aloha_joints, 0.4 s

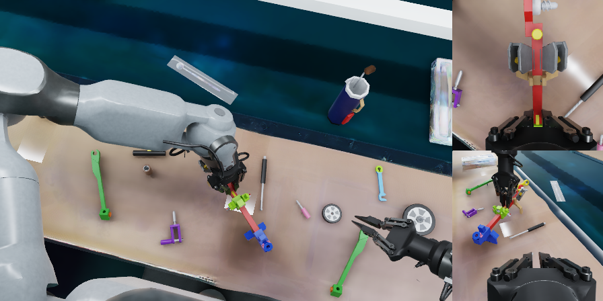R joints 20 -18 -83 111 48 7 -51, 309 -290 175, 29 74 -61, 93 -37 0, 14. L joints -28 -62 89 -102 160 -20 -54, 324 3 76, -18 -17 -97, 72 -69 -1, 14. Camera 136 -28 1060, 28 7 -96, 24 -97 0
[-0.485, -1.083, 1.545, -1.786, 2.785, -0.343, -0.943, 0.16, 0.357, -0.318, -1.443, 1.931, 0.838, 0.129, -0.897, 0.15]

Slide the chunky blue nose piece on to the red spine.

[-0.527, -1.118, 1.639, -1.770, 2.717, -0.308, -0.853, 0.00, 0.357, -0.318, -1.443, 1.931, 0.838, 0.129, -0.897, 0.14]
